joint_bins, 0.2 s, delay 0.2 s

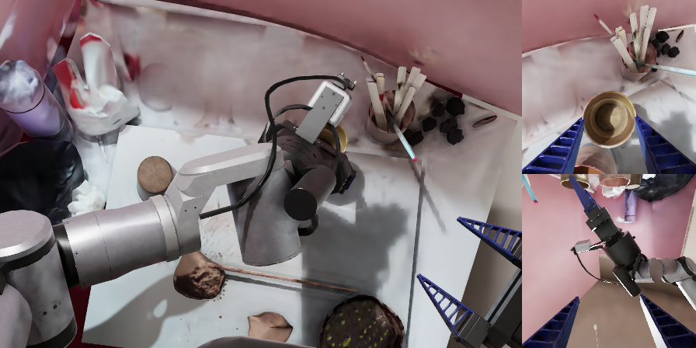R joints -18 -64 64 -76 -21 -69 112, 305 -182 264, 47 88 0, -88 47 0, 79. L joints -50 17 -62 -74 17 54 40, 458 -33 96, 54 -24 -81, -41 -91 0, 64. Camera 127 0 1230, 24 4 -97, 15 -99 0

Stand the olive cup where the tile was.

128 128 128 128 128 128 128 195 129 125 127 136 126 123 127 151
